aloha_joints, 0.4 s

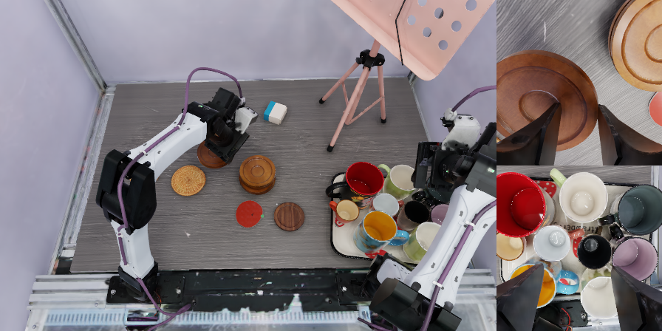R joints -36 58 76 -73 -19 -25, 193 -392 255, 63 -6 -77, -8 -100 1, 65. L joints -31 109 90 -49 1 11, 357 95 103, 30 -21 -93, -66 -75 -5, 37. Camera -172 10 951, 50 2 -86, -1 -100 -2
[-0.542, 1.894, 1.566, -0.862, 0.018, 0.191, 0.42, -0.630, 1.007, 1.321, -1.268, -0.329, -0.436, 0.75]

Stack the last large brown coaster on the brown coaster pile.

[-0.715, 1.951, 1.593, -0.826, 0.014, 0.180, 0.26, -0.630, 1.007, 1.321, -1.268, -0.329, -0.436, 0.76]
